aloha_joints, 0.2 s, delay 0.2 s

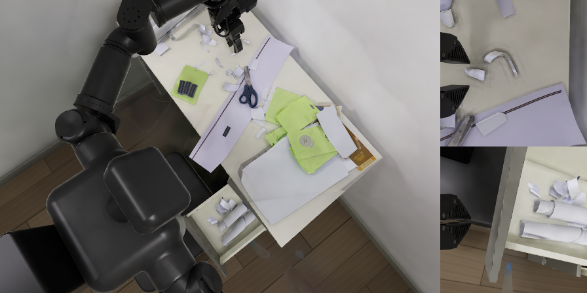R joints 157 -107 -33 -107 -57 -48 -38, -69 -325 -192, 25 24 -94, 25 -95 -17, 4. L joints 84 142 87 -41 116 79 24, 591 349 66, 14 0 -99, 0 -100 0, 31. Camera 175 -107 997, 12 16 -98, 80 -60 0
[1.464, 2.483, 1.519, -0.719, 2.019, 1.377, 0.417, 0.29, 2.741, -1.868, -0.569, -1.860, -0.987, -0.838, -0.662, 0.03]

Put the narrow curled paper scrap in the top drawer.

[1.518, 2.527, 1.481, -0.671, 1.915, 1.307, 0.282, 0.27, 2.741, -1.868, -0.569, -1.860, -0.987, -0.838, -0.662, 0.03]
